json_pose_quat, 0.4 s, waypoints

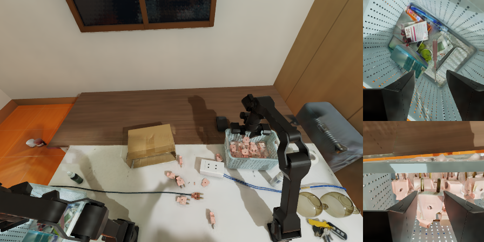R 404 -262 126, 0 -1 -100, -10 -99 1, 28. L 43 592 211, 2 20 -98, 45 -88 -17, 40. Camera -74 67 817, 66 1 -75, -2 -100 -3
{"right": {"position": [0.404, -0.262, 0.126], "rotation": [0.003, 0.999, -0.050, 0.001], "gripper": 0.028}, "left": {"position": [0.043, 0.592, 0.211], "rotation": [0.097, -0.968, -0.228, -0.034], "gripper": 0.040}}

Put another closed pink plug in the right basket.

{"right": {"position": [0.404, -0.262, 0.103], "rotation": [0.004, 0.999, -0.051, 0.003], "gripper": 0.017}, "left": {"rotation": [0.096, -0.968, -0.228, -0.034]}}
